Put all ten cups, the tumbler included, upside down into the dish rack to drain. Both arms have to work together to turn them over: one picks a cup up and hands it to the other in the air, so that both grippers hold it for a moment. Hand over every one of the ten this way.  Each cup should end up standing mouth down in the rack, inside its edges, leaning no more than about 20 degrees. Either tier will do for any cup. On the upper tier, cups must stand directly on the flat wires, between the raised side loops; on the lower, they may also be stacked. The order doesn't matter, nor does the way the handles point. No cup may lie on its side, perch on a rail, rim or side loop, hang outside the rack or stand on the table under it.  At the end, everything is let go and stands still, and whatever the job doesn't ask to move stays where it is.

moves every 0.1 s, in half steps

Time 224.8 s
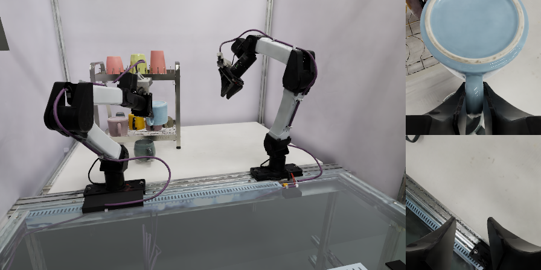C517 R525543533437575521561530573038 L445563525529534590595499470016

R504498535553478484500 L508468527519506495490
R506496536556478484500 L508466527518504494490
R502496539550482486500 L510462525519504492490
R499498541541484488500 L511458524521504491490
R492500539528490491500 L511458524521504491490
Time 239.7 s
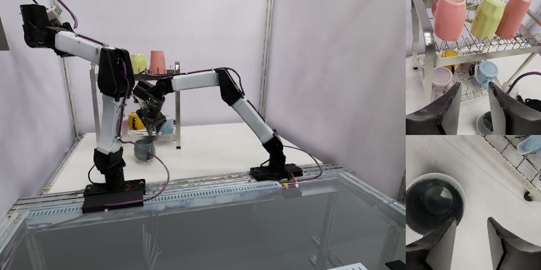C517 R445583527463574556568480571038 L386495512529500596592472472032

R497504500
R493512501
R487532503
R484548505
R487552505
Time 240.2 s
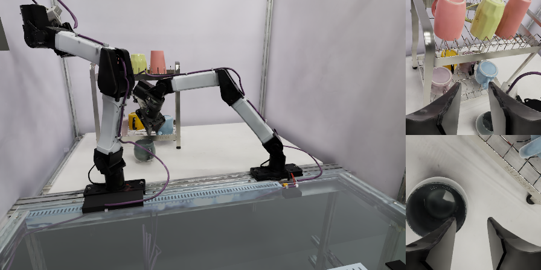C517 R444583527461573556568482571038 L386496512529500596592471472032

R489564506
R491568507498500494500
R495576509497500492500
R496574508497500492500
R500576510497500490500
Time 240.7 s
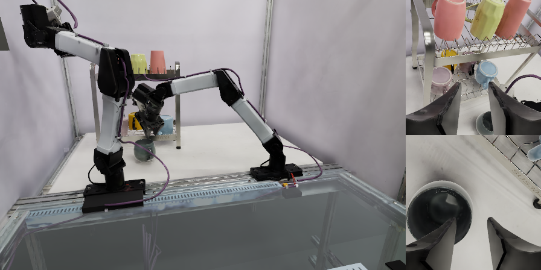C517 R442587527459572556568483571038 L386496512529500596592471472032

R500570513498500491500
R498570514498500491500
R501570514498500491500
R503570513497500490500
R504570512497500490500
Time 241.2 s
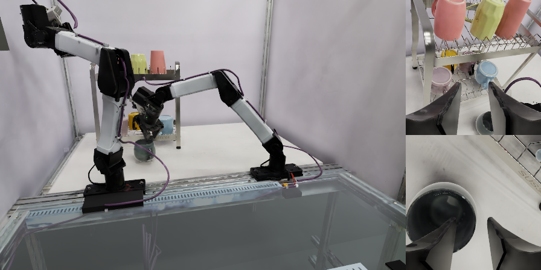C517 R441590527458572556568484572038 L386496512529500596592471472032

R504564512499500488489
R506560511499502488489
R506556511499502488491
R506552511500502490500
R507548512498502491500
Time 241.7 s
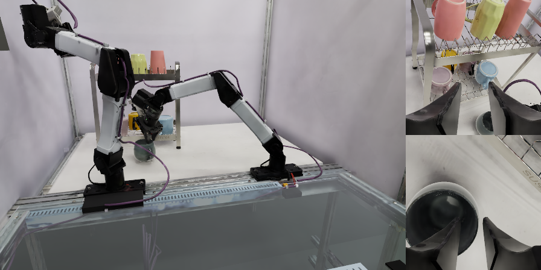C517 R440592527459572555568484572028 L386496512529500596592471472032

R507546512498502491500
R507544509498502491500
R507534509499502493500
R506518508
R502502503
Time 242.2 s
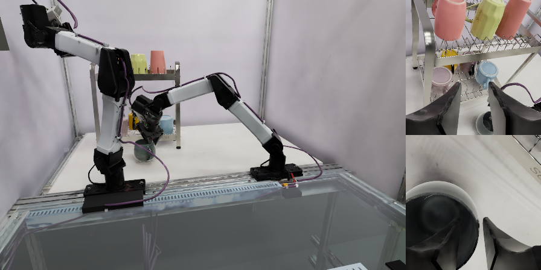C517 R441598528462574555568481571028 L386496512529500596592471472032

R498492501501500502471
R500492500500498500471
R500492500500498500482
R499494496498500501495
R499494496500500503495
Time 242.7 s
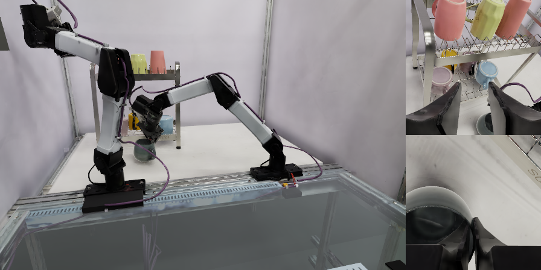C517 R442598529463574555567480572005 L386496512529500596592471472032

R499494496498500501495
R499494496
R499494496
R499494496
R499494498
R499494498
R499494498
R499494498
R499494498
R499494498
R499494498
R499494498
R498494501
R498494501
R497494502
R497494502
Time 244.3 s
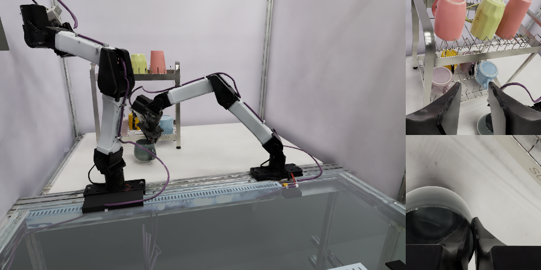C517 R442599528463575554567481572005 L386496512529500596592471472032

R497494502
R497494502
R497494502
R497494502
R496494501
R497494502
R497494502
R497494502
R497494502
R497494502
R497480500501502507495 L506504498499500498500
R499466496500502510495 L513506497496500495500
R504438492498504520495 L529512498494502489500
R510408490494506528495 L543518497490502485500
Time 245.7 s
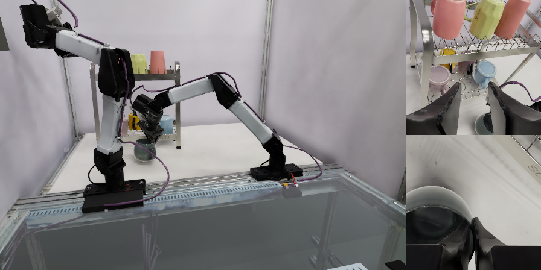C517 R443597528462575554568483571005 L388496512529501596591468473032

R510410490494506528495 L540518496492502486500
R511408491491508537495 L555526495487502480500
R515422493486508544495 L566532494485502474500
R530444497481510548495 L581540493480502468500
R531446504481510553495 L588544492479502463500
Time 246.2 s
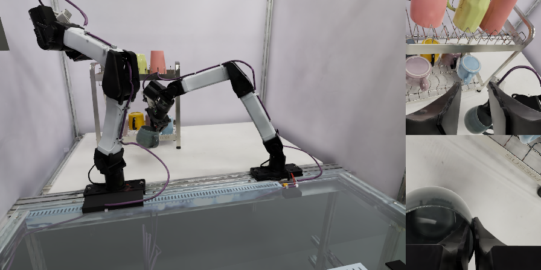C517 R450583526452570553574500567005 L400499511531504595587458474032

R523438510480512562495 L586554493476502460500
R515430509481512566495 L579560494474502454500
R508424507482512570495 L574558498473500453500
R507424505482510570495 L570556498472500451500
R508426504482510570495 L573552499473500453513
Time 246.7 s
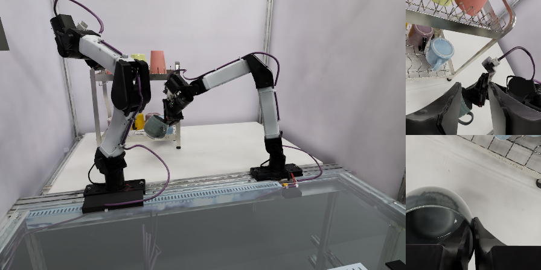C517 R459575528438559552576529558005 L418507509535509593575438478033

R509426505480510572495 L571548500473498455513
R511424504480510572495 L570548501473498455519
R511422504480508572495 L566546504474496457511
R511418504483508572495 L563544506475494459511
R514418505483508572495 L562542507476494460500
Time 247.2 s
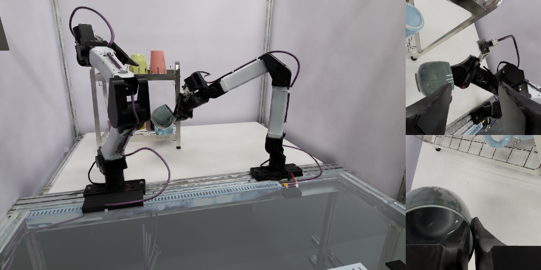C517 R467568530427543553568558546005 L436514505542514590559420485056

R517416505483508572495 L557542511476492460500
R518416504483508572495 L557540514476490460500
R519412505484508574495 L558538516478488462500
R521412504484508574495 L556536517478488462500
R510426503488504560495 L530524522485484471500
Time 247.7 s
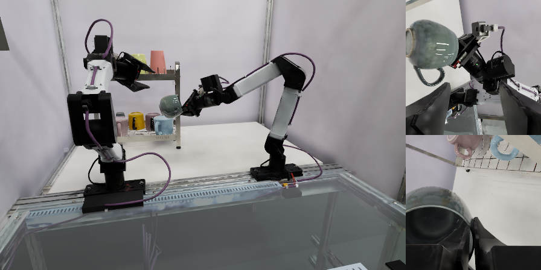C517 R475560532422525557550581532005 L453523502550519585540408497057

R508428501490502556495 L521520527487482474500
R507432499492502552495 L519516528490482477500
R513438500493502549495 L529518523490486477500
R510446500495500542495 L522512518494490482500
R510444500496500541495 L513508523498486484500
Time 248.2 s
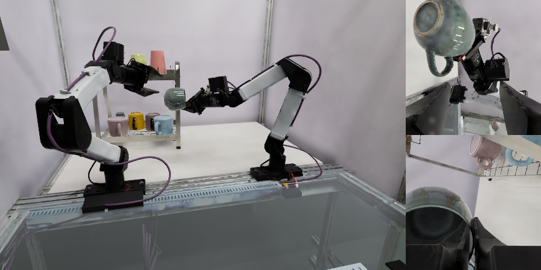C517 R478554533421513560534591525005 L460527503550521584529405507057

R510446500497500538495 L510506523499488486500
R512452499497500535495 L513508520500490487500
R512452499497500535495 L518506516500494487500
R510456500499500534495 L514504517500494487500
R506462498499500528495 L510500515503494490500
